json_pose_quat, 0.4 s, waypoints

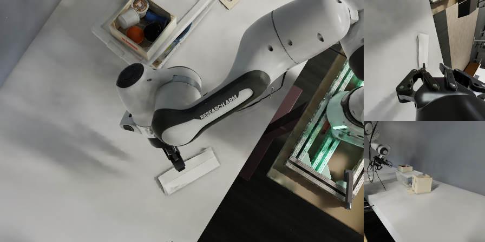R 436 -378 114, 29 51 -81, 37 72 58, 51. Camera 450 -354 1221, -10 -6 -99, -54 84 0
{"arm": {"position": [0.436, -0.378, 0.114], "rotation": [0.082, 0.228, 0.925, 0.294], "gripper": 0.051}}

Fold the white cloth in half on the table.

{"arm": {"position": [0.433, -0.376, 0.120], "rotation": [0.065, 0.240, 0.935, 0.253], "gripper": 0.050}}
